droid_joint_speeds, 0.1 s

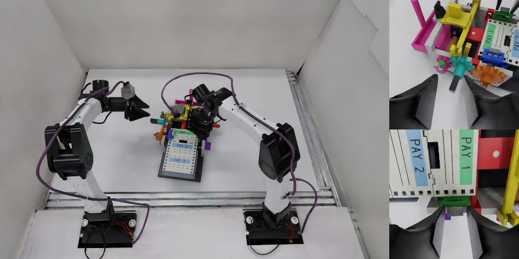R joints 35 109 96 -58 -18 -42, 317 -40 133, 7 42 -90, 99 -16 0, 29. L joints 2 107 79 -34 74 60, 407 174 173, 19 -95 -24, -98 -19 -1, 37. Camera -170 -14 946, 53 -1 -85, -1 -100 0

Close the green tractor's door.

[0.04, 0.05, 0.03, 0.03, 0.01, 0.04, 0.68, 0.00, 0.00, 0.00, 0.00, 0.00, 0.00, 0.60]
